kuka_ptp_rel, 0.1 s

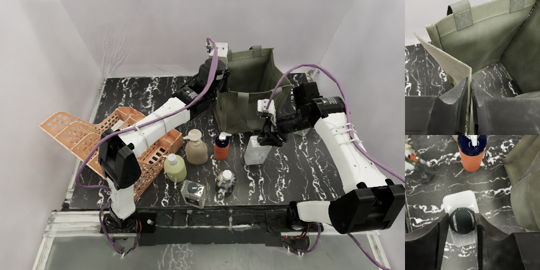R joints 5 77 74 -71 -48 -68, 243 -179 208, 13 75 -65, 99 -16 0, 34. L joints -44 110 104 -11 -24 -14, 451 -50 291, 91 -31 -26, -30 -95 10, 3. Camera -125 10 846, 51 2 -86, 0 -100 -2

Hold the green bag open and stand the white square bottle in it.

R: PTP_REL {A1 -0.78, A2 -1.68, A3 2.49, A4 0.00, A5 0.18, A6 4.94}
R: GRIP(0.0)
L: PTP_REL {A1 0.48, A2 -1.24, A3 -2.25, A4 1.56, A5 0.62, A6 -0.44}
L: GRIP(0.0)
